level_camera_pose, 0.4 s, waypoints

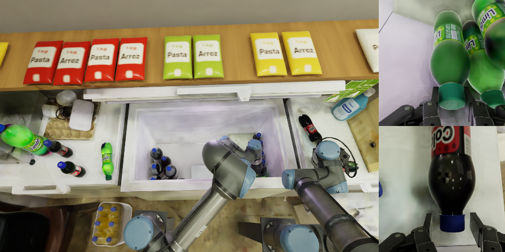R 603 1077 232, 35 94 0, 0 0 -100, 48. L 399 1436 225, 20 84 -51, 93 0 37, 31. Camera 1634, -3 92 39, 100 3 0
R651769308535594500500500400048 L600859306520584449593500537031

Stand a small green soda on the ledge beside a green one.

R651770308535594500500500400020 L600859306520584449593500536046
